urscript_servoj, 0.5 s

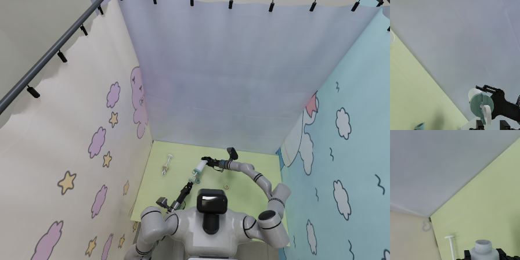R joints 36 100 -124 -66 -81 -32 -147, 434 16 126, 37 74 -56, -32 -47 -82, 42. L joints 33 -111 131 70 7 52 -65, 269 111 131, 87 -48 -7, -21 -51 83, 29. Camera -91 44 1321, 55 3 -84, 4 -100 -2
servoj([0.6319, 1.7456, -2.1697, -1.1602, -1.4116, -0.5616, -2.5739]) # right
rq_move(84) # right
servoj([0.5731, -1.9417, 2.2932, 1.2182, 0.1195, 0.9027, -1.1348]) # left
rq_move(137) # left

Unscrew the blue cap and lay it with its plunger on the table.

rq_move(139) # right
servoj([0.4252, -2.0455, 2.2637, 1.2234, 0.0957, 0.7230, -1.1752]) # left
rq_move(148) # left
